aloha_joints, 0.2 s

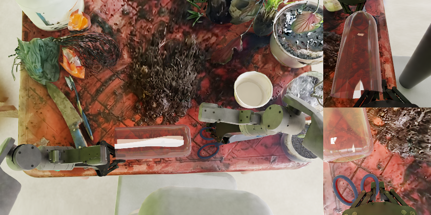R joints 43 51 -82 -105 24 30 33, 299 -57 18, 2 56 -83, 100 -4 0, 7. L joints 42 50 -5 -111 -12 -7 -59, 195 170 44, 10 -82 -56, -99 -13 1, 5. Camera 122 60 1108, 20 2 -98, 8 -100 0
[0.737, 0.875, -0.088, -1.944, -0.207, -0.128, -1.037, 0.07, 0.756, 0.897, -1.423, -1.835, 0.427, 0.523, 0.576, 0.09]

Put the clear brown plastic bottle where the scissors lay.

[0.737, 0.873, -0.089, -1.944, -0.205, -0.128, -1.038, 0.38, 0.752, 0.901, -1.422, -1.839, 0.432, 0.526, 0.568, 0.28]
